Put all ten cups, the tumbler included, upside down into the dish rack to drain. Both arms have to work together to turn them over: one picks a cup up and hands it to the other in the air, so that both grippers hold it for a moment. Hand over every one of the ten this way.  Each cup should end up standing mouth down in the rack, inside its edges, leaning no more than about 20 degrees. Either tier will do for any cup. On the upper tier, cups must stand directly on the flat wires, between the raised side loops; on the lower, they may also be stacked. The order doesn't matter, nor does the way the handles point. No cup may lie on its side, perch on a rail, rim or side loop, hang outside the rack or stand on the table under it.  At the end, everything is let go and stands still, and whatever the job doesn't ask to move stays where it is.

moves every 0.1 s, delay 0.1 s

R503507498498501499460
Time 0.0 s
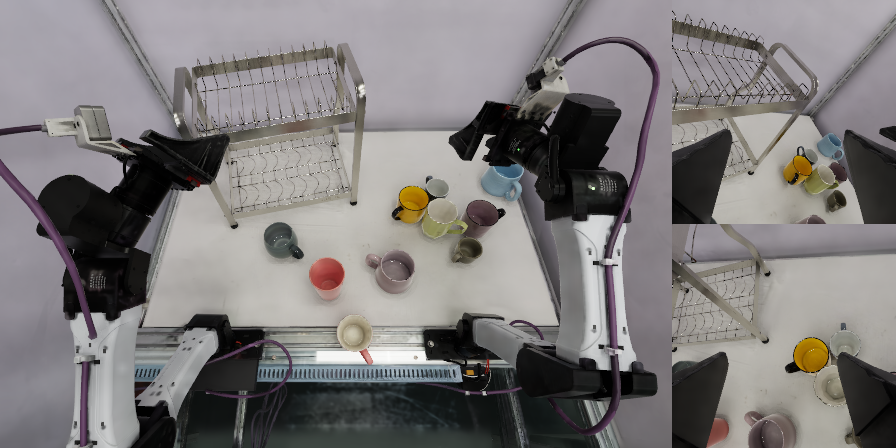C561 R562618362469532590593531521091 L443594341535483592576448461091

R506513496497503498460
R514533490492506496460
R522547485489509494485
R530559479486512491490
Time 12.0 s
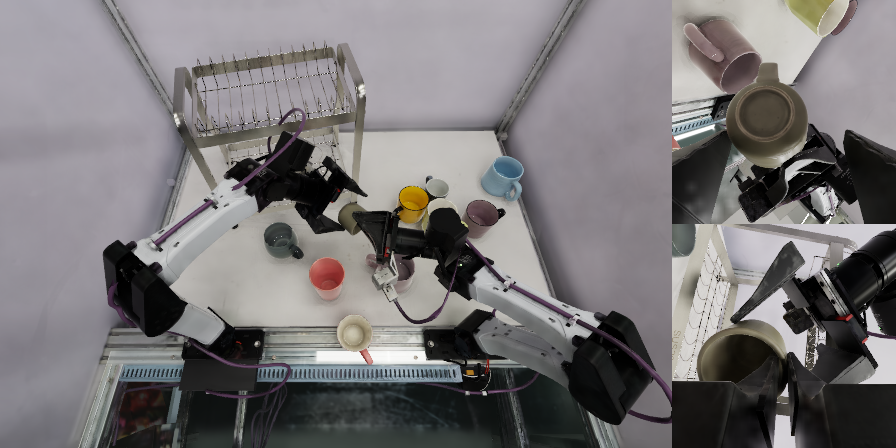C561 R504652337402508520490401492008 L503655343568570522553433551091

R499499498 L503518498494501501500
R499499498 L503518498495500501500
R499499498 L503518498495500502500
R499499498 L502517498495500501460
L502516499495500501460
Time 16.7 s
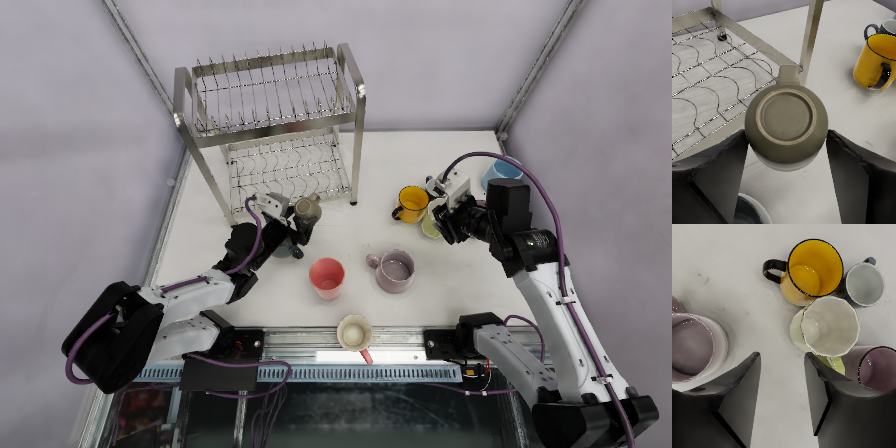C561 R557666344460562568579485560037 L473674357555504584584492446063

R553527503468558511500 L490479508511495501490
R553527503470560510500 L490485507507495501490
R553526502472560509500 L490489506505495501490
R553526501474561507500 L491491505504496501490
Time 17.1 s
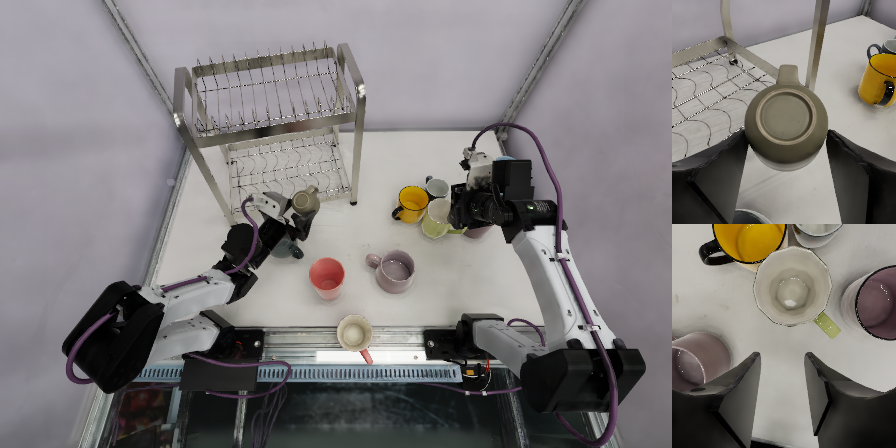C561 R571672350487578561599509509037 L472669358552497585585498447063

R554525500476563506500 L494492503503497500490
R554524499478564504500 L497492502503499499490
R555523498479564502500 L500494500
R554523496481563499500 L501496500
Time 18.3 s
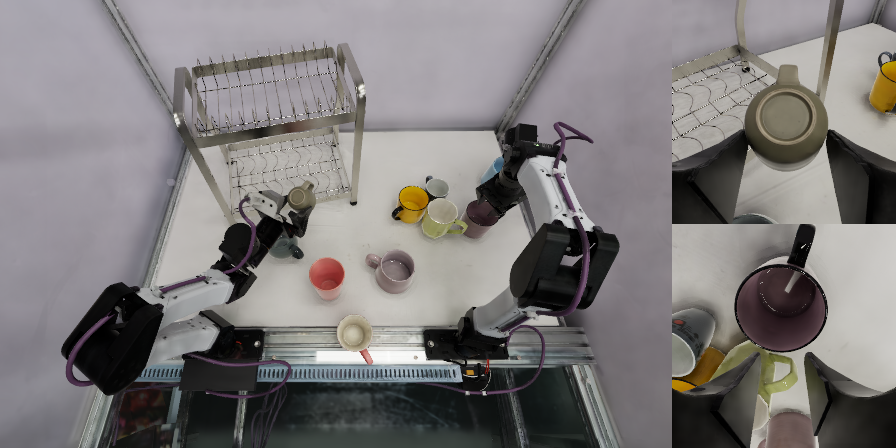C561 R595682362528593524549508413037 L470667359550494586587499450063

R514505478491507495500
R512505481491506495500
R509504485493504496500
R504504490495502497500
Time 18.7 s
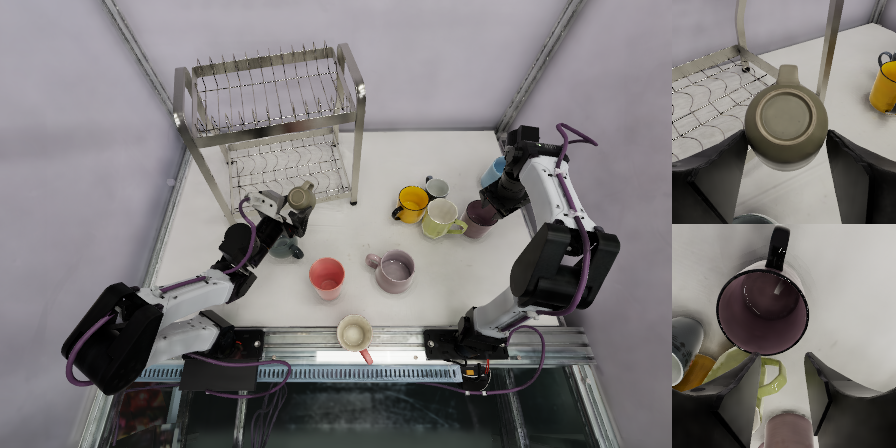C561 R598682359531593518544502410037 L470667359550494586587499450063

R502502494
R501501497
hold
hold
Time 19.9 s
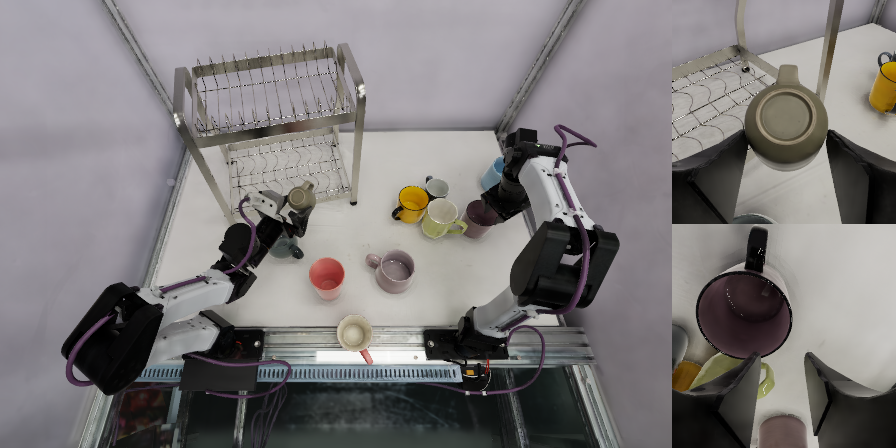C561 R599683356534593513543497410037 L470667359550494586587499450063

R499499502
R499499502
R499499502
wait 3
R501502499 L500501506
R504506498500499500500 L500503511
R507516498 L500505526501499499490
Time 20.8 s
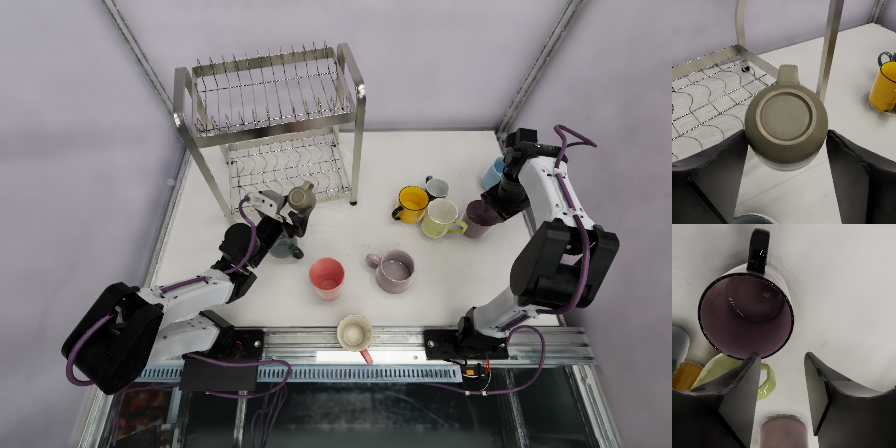C561 R599684357534593514543498410037 L470669360550495587587499450063

R511524498 L501504537503499498490
R509520500 L503496533505501497490
R508521504502497500500 L504491534508502496490
R507522508502497500500 L505486535510503495490
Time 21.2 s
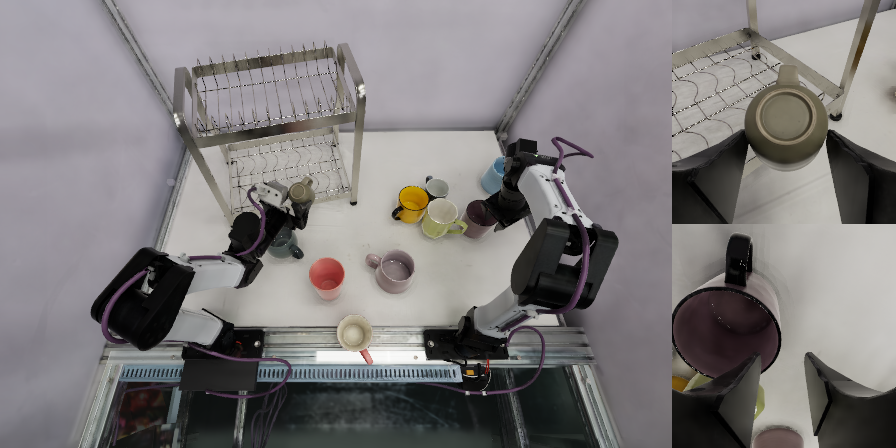C561 R601690355534593512542497409037 L468675369546499589589499454063

R507523507502497500500 L505486535509503495490
R506520506 L505492538507502497490
R505517506 L505493538506503497490
R503514505 L506493535506503498490
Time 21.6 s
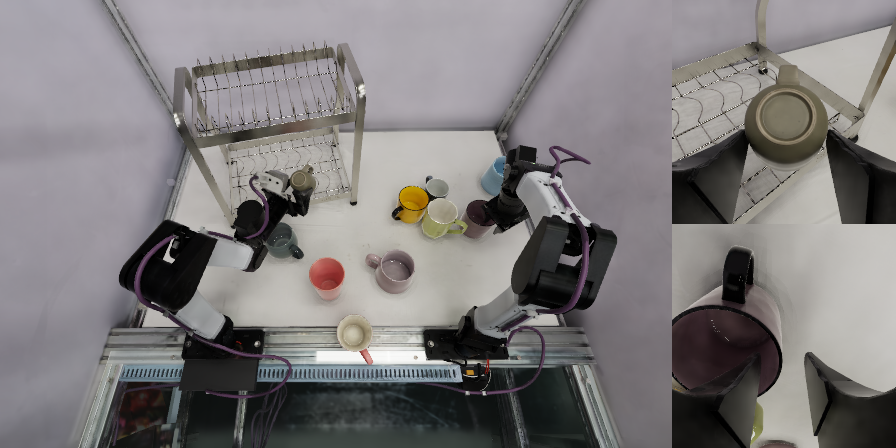C561 R603695356534593515543499410037 L469675383546494589589498454063

R502512504 L506498537503503499490
R501509502 L507501537500502501490
R501508501 L508500534
R501508499497499501500 L507506537497502502490
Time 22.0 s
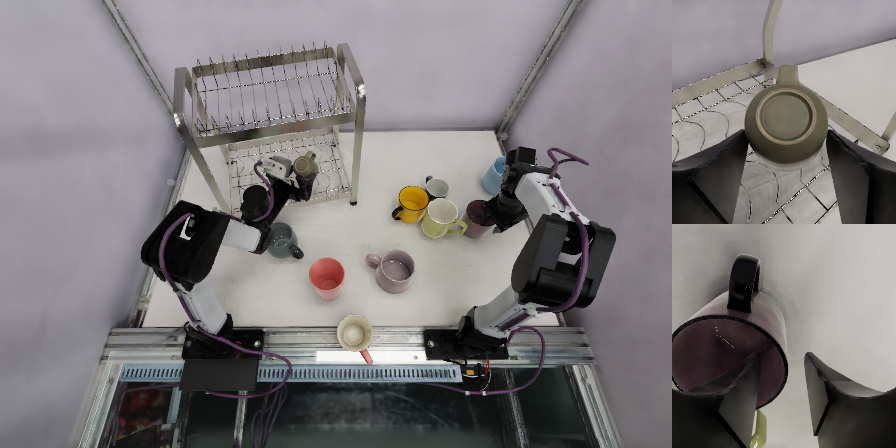C561 R603696357534592517544500410037 L470675393546491588589498454063

R501508499497499501500 L506515538494502503490
R500507499 L505519536493502504490
R500504500 L505521537492502504490
L505521537491502504490
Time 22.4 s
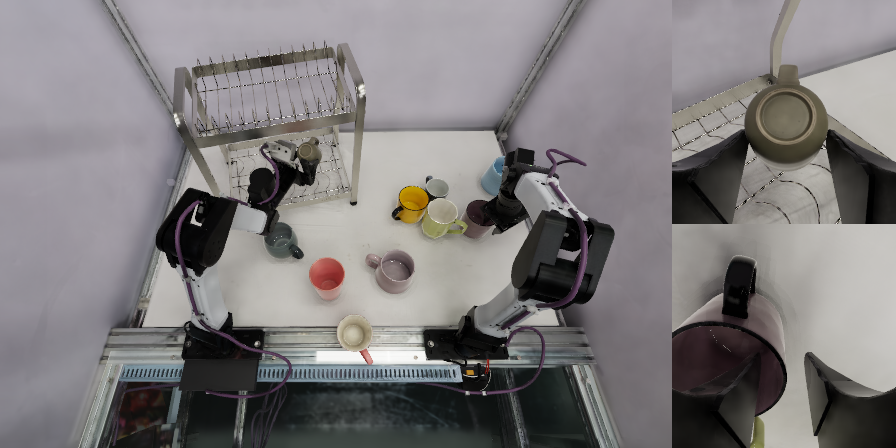C561 R604698357534593515544498410037 L472675406546491589589499454063

L505519535492502504490
L505519537492502504490
L504521538491501505490
L504520533492502505490
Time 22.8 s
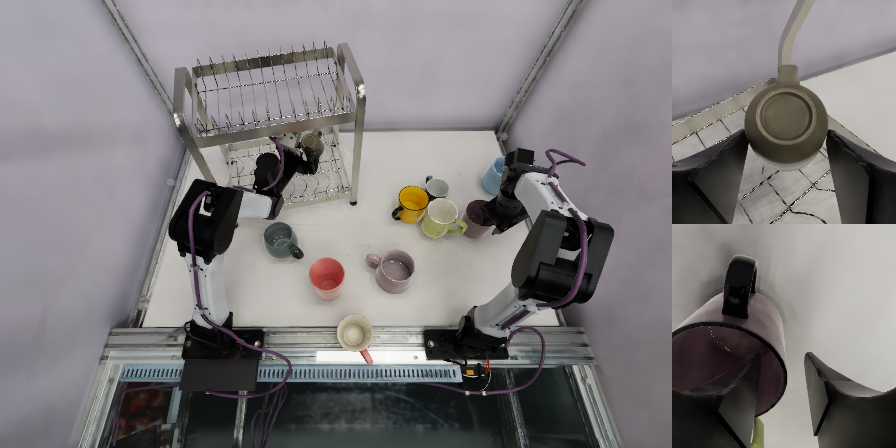C561 R603698357533593515545498411037 L473678417546496589589498454063

L504521533491501505490
L503522531491502505490
L503519525492502505490
L502521520489502507490
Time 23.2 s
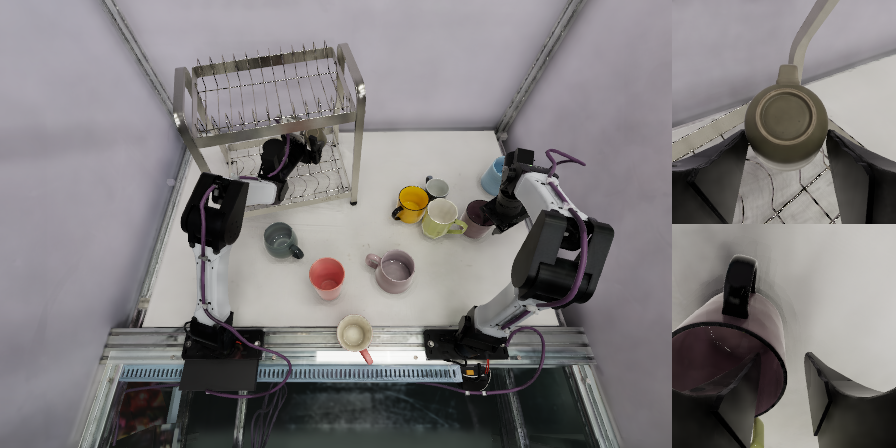C561 R603698357533593515545498411037 L475681430546501589589497455063

L502523515485502509490
L502519511487502508490
L501522508484502510490
L501528503482502511490
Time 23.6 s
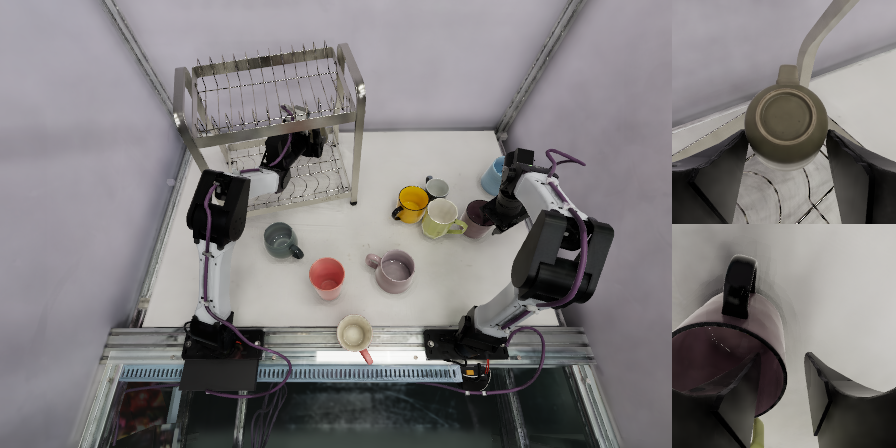C561 R603699357533593514545498411037 L476683434545510589589497455063

L501530502481502511490
L500529499484502510490
L500529496487502508490
L500528495489502507490
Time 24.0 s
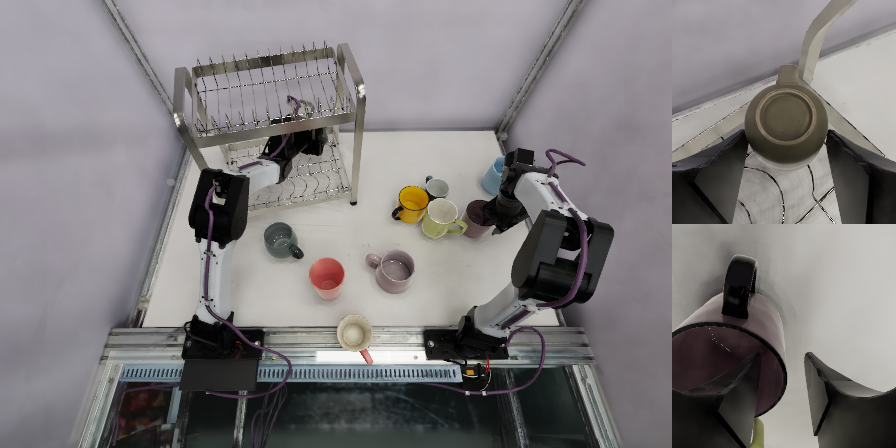C561 R603699357533593514545498411037 L476686436544524586589497455063

L501524497492502506490
L501518498494502505490
L502513499497502503490
L501508499498502503490
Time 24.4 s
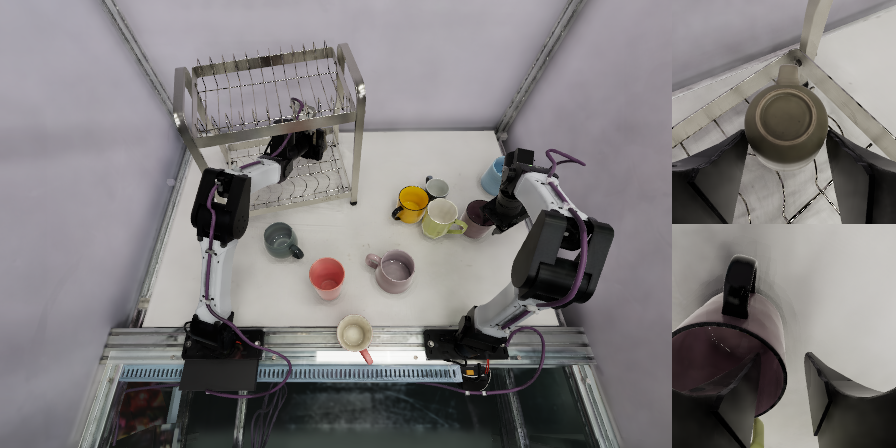C561 R603699357533593514545498411037 L475693435544532584589497455063

L502505500499502502490
L502504500
L502504500
L502504500
L502504500
L502503499
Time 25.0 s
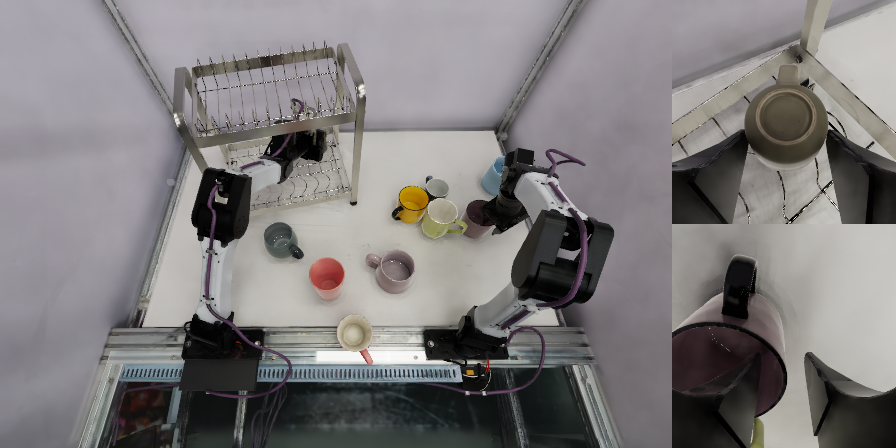C561 R603699357533593514545498411037 L475693435544532584589498455063

L502503499
L502503498
L502503498
L501502498
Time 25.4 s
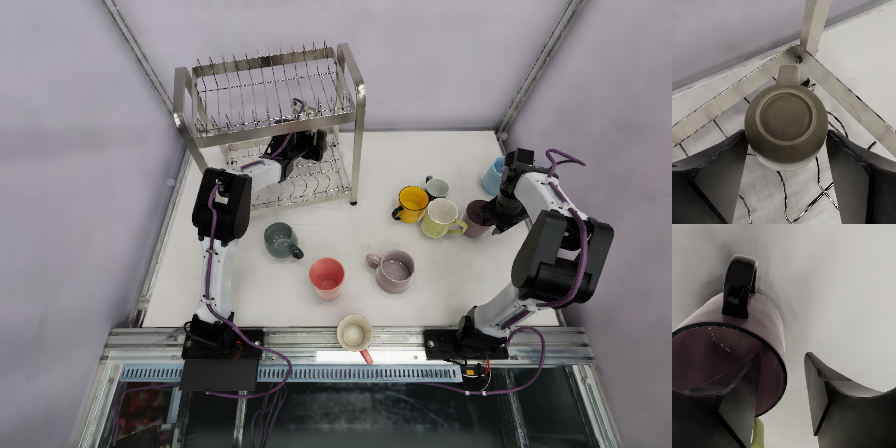C561 R603699357533593514545498411037 L476694435544533584589499454063

L500502499
L500502499
L500502499
L500502499
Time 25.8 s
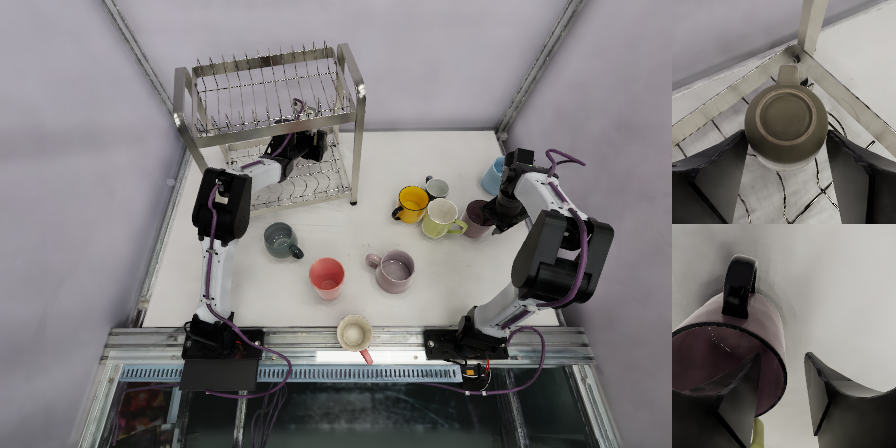C561 R603699357533593514545498411037 L476694435545533583588499453063

L500502499
L500502499
L500502499
L499502500
L499502500
L499502500
L499502499
L499502499
L499502500
hold
R500500499500500500462 L500502499499499500524
R500500499500500500462 L500502499499499500524
R500500500500500500475 L499502499499499500523
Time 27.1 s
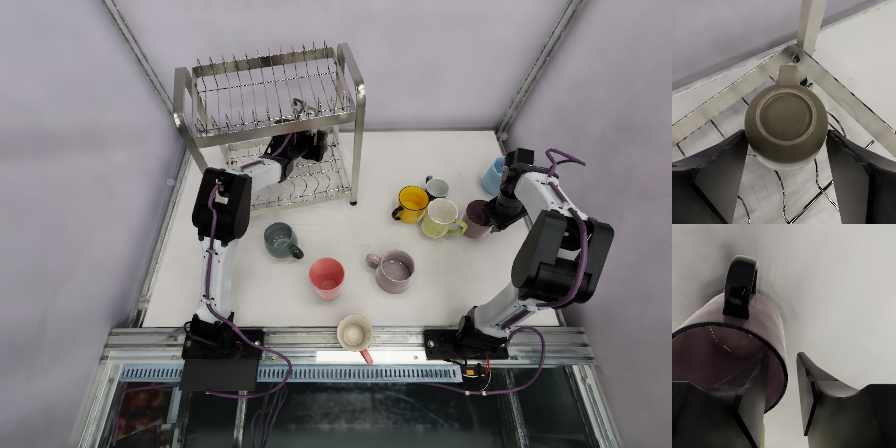C561 R603698357533593515545498411015 L476694435545533583588499453074

R500500500500501500494 L498501500
R500500500500500500494 L498501500
R500500500500500500494
hold
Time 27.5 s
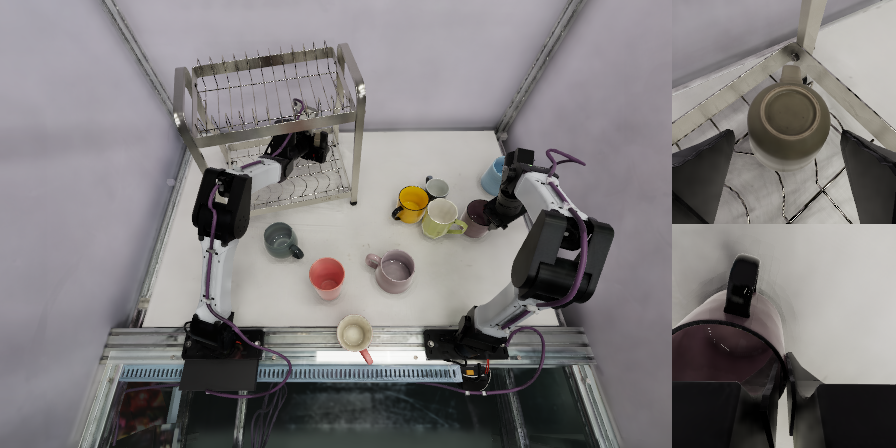C561 R603698357533593515545498411006 L476694435545534583588498453086

R500493500 L499497500
R500486500 L499494499
R499468495501498500494 L498485496501500500500
R498451493503496499494 L496476494503501499500
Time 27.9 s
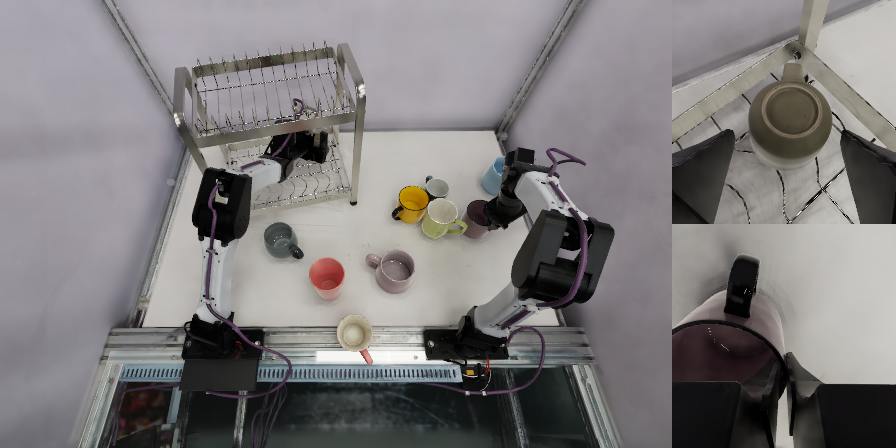C561 R603697356533593513545497411006 L476694435544534583589498454086

R494435478505489499494 L492471485507501497500
R489423464508482498494 L487466475512501495500
R483418450510474498494 L483462463518501492500
R479419444511468498494 L482455460524501489500
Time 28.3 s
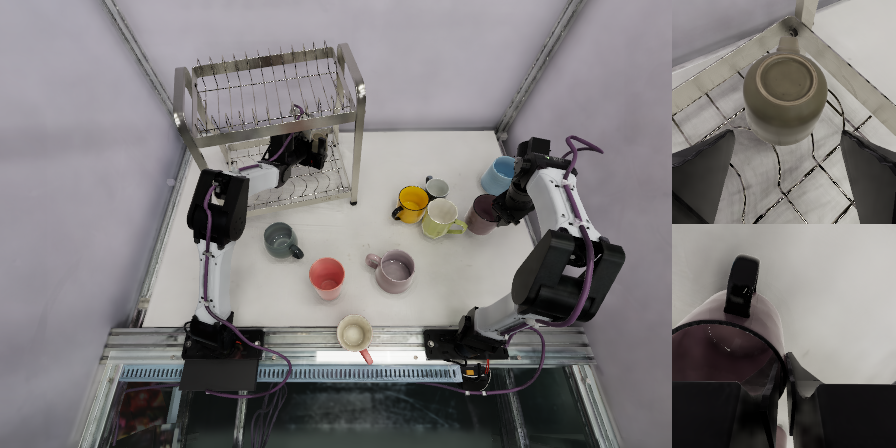C561 R602679348532592522554501416006 L473696426544535583589497454086

R469427448512459497494 L486451452525502488500
R460435453512452495494 L492448446524502489500
R450445464514446493494 L499445438523503490500
R445451471516442491494 L503443433522503491500
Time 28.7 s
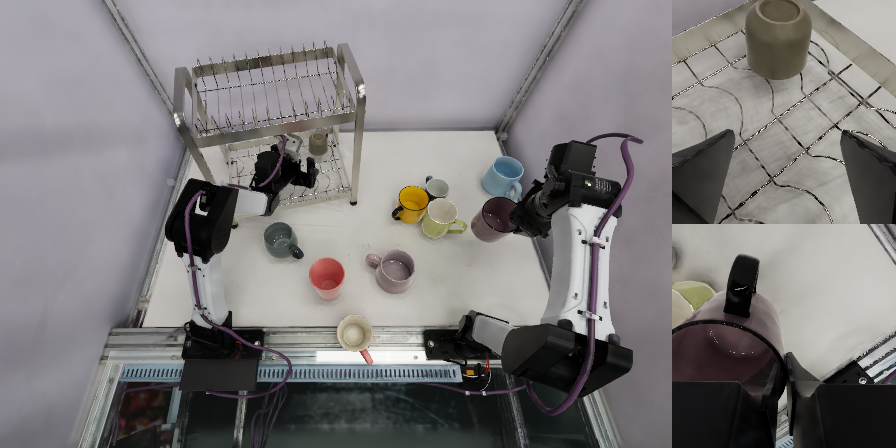C561 R594658332525586544580507440006 L466694408544523587589496455086

R441458482519440489494 L505446430520503491500
R440462490522441488494 L506452428518503492500
R439467498526442487494 L504458427516502493500
R439470504528444486494 L501463427515501493500
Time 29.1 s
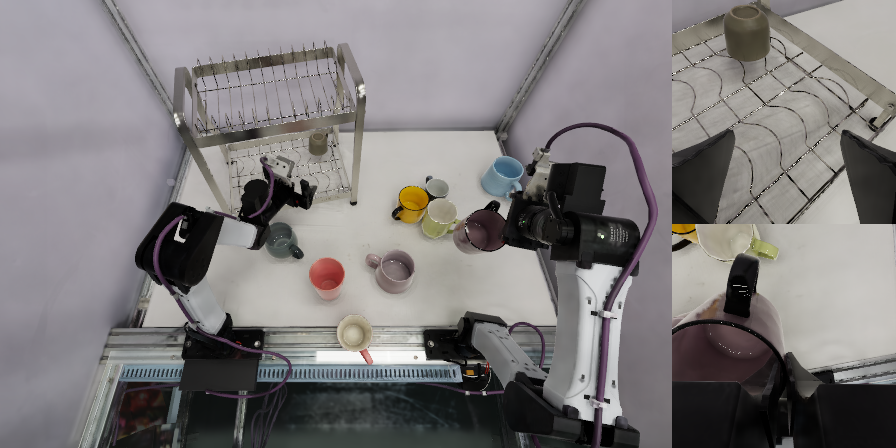C561 R577648324502576565600502494006 L468685385549510587587497451086

R439474510532447486494 L498463428508502491500
R439478517534450486494 L496462430501504488500
R441478523539454486494 L496458438486507483474
R441475528542458487494 L498464442471511481474
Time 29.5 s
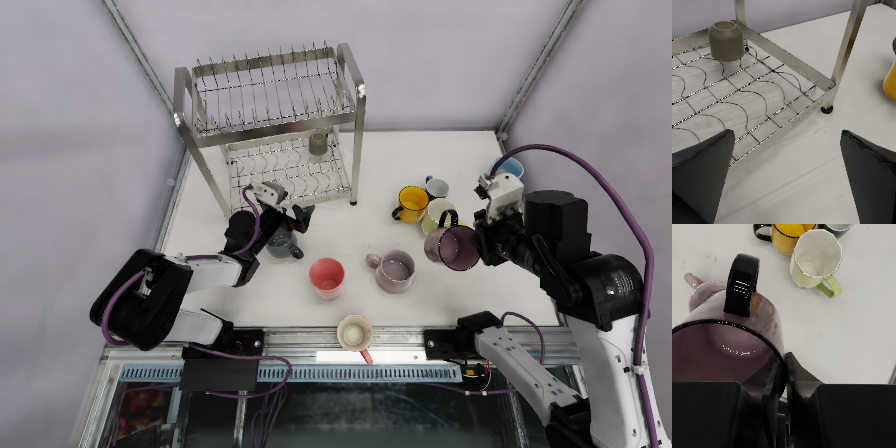C561 R559646321469561573586485549006 L467669363552497585585491448079

R440471531547461490494 L506481450455515481481
R438466532551462493494 L514495456444518481500
R435463532554463495494 L519503461437517481500
R432459531557463497494 L523508459433517481500
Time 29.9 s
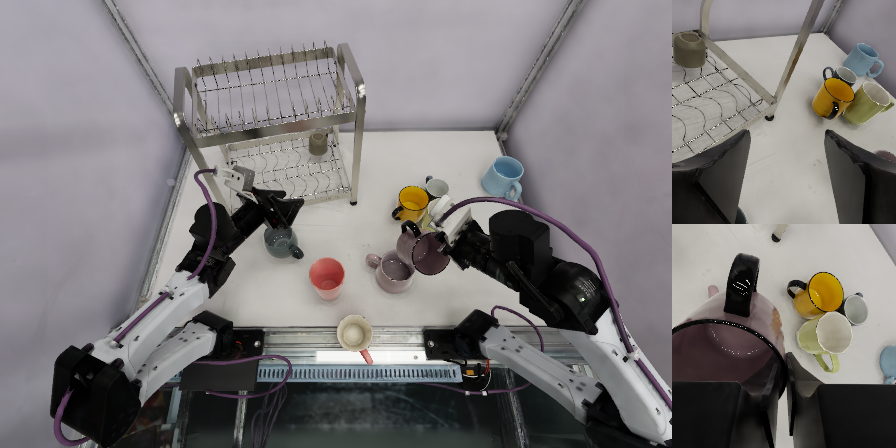C561 R545649325448547571559459570006 L469653353562505578574462444060

R428455528560462500494 L524501458434514481500
R424450523562460502494 L523491460436511480500
R425447519564462505494 L523483461438508480500
R425442514565463507494 L522478463438506480500
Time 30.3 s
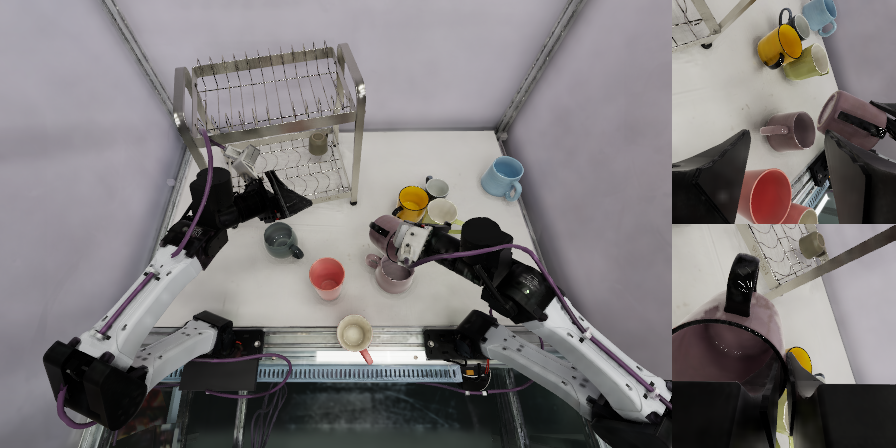C561 R528652334428529563529429565006 L476649346574533559558423471060

R439440508559468511494 L522478465440504482500
R450440502553473512494 L521477466441503483500
R468438495543480514494 L517481469452502486500
R483438492534487514494 L513485473462502489500
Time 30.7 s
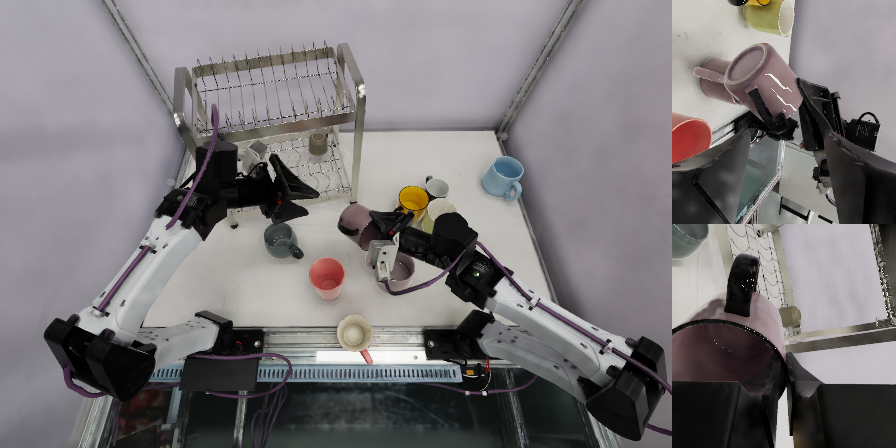C561 R510653340412512545510410542006 L482641341581546536541411521060

R494443490526492514494 L509491478476503493500
R498453491521495512494 L506494483485504495500
R499461492517496510494 L505495487492504496500
R500466493515497509494 L504495489496504497500
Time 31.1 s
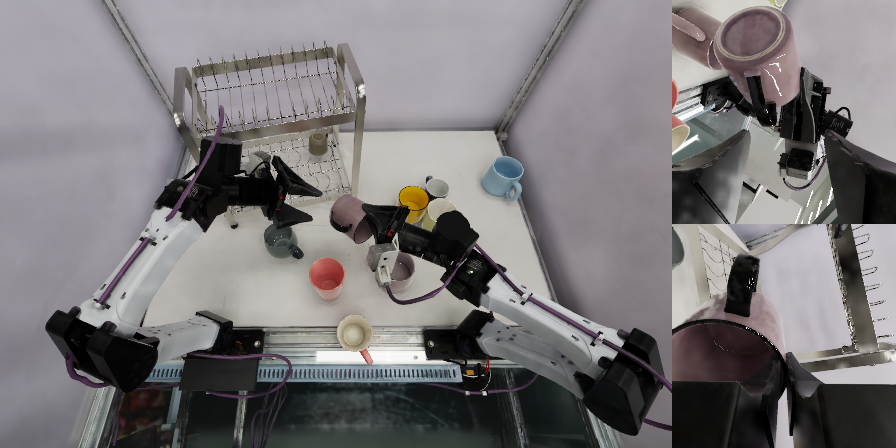C561 R508646339409503542513407533006 L483639337583548529536415537060

R501469494513498508494 L504495491497504497500
R501472495511499508494 L503496491498505498500
R501476497509500507494 L503496492499504498500
R501482499506500505494 L502497495500503499500
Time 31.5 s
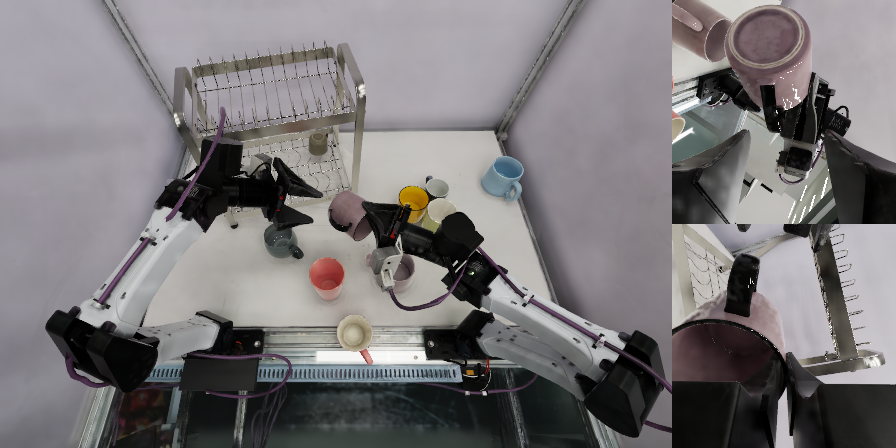C561 R508642338408496540516405526006 L484639336584548526536415540060

R500489500504500504494 L501498497
R500494500
R500498500
hold
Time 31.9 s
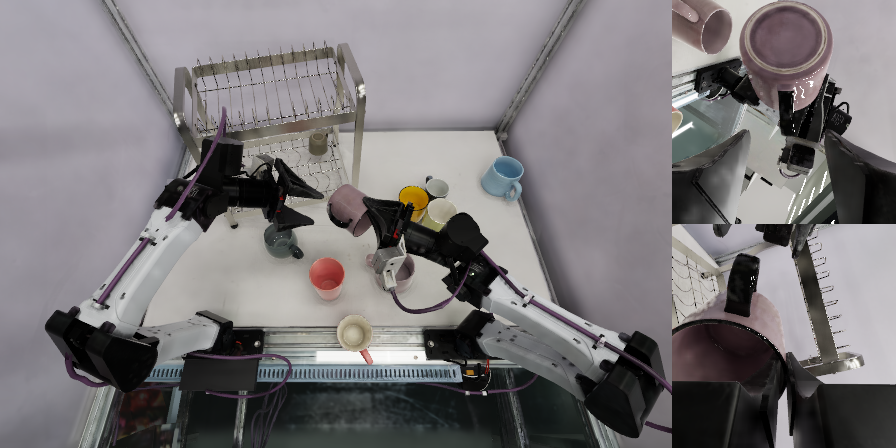C561 R508638338408490539520404521006 L484638335585547524535415540060

R500503501
R499504501
R499504500
R499503500
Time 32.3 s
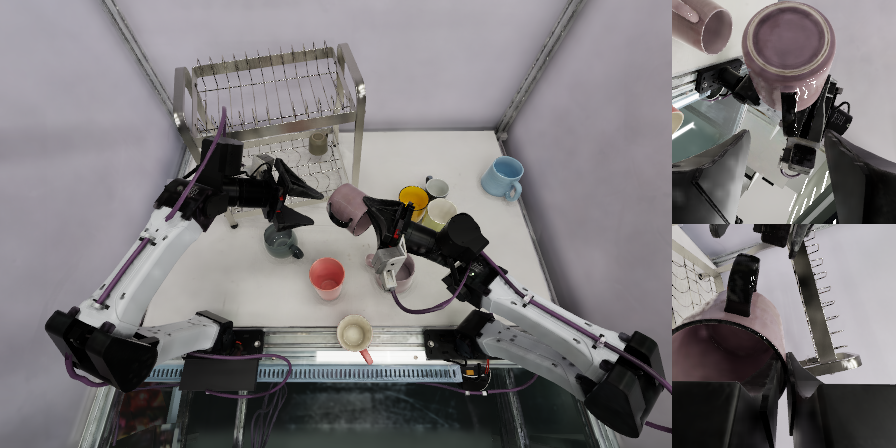C561 R508637338409489539520404520006 L484638335585547524536415539060

R499503500 L501504504501497500500
R500503501 L502507506502494501500
R500503501 L513510505502493500500
R500503501 L520513504502493500500
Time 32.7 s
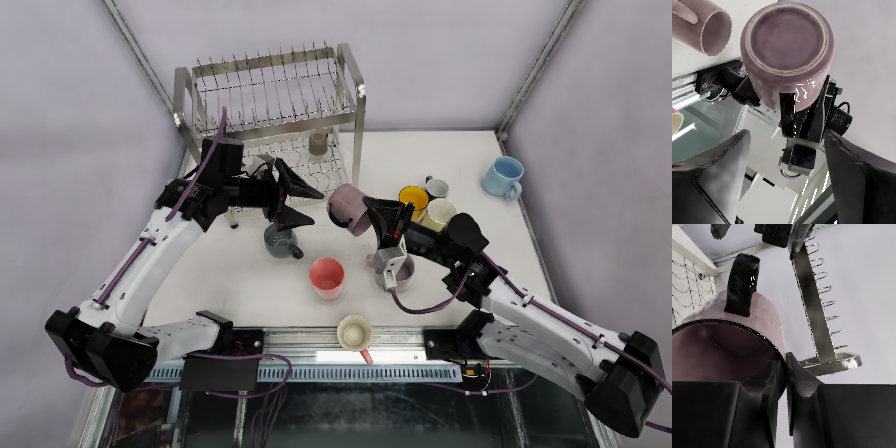C561 R508637338409489539520404521006 L485638335585547525536415538060

R499503500 L519512504501494500500
R499503500 L517510508501493500500
R500503500 L514509511501493500500
R500503501 L514511509500493500500
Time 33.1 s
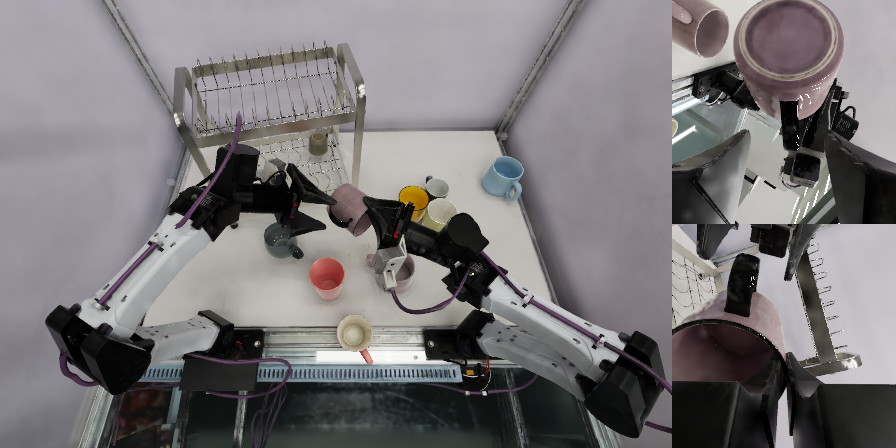C561 R508637338409489539520404521006 L492640333585546526535414537060

R500503501 L511512509499494500500
R500502500 L509513509499494500500
L508513510499494501500
L506512509499495501500
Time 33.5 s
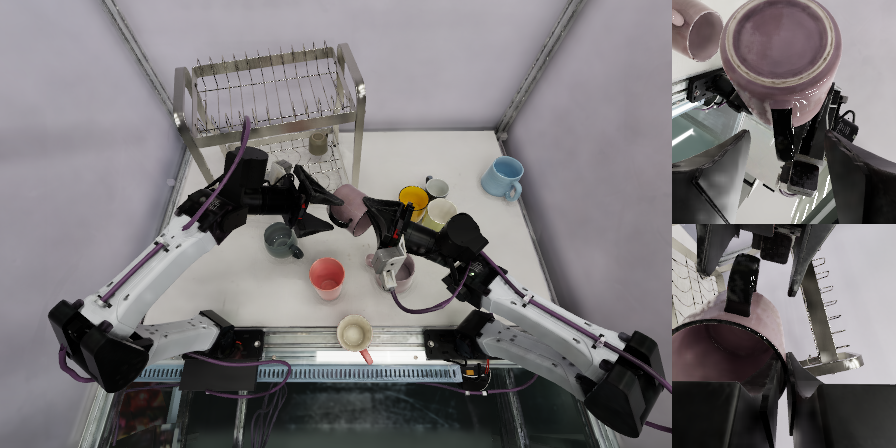C561 R508638338408490539520404521006 L495641333585546527535414538060

L506508505498497500500
L506504503497498500500
L505503502
L504503503
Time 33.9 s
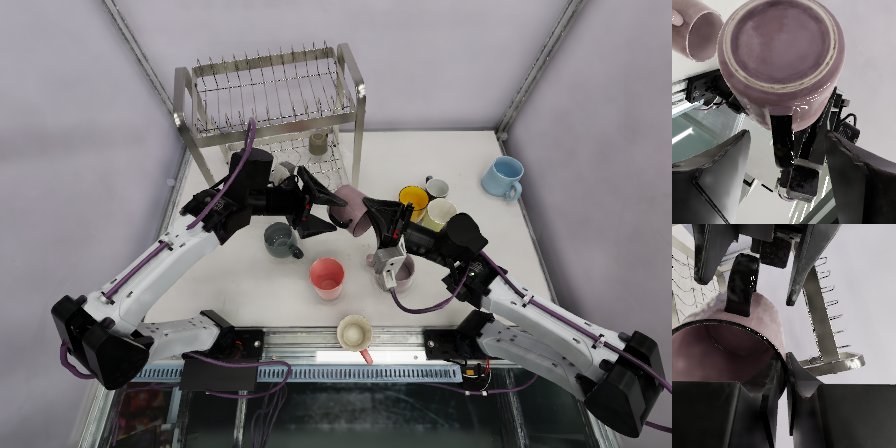C561 R508638338408490539519404521006 L496642333584547526535415539060

L502501505499498499460
L501501505500497499460
L501501505500497499460
L501500505500497499478
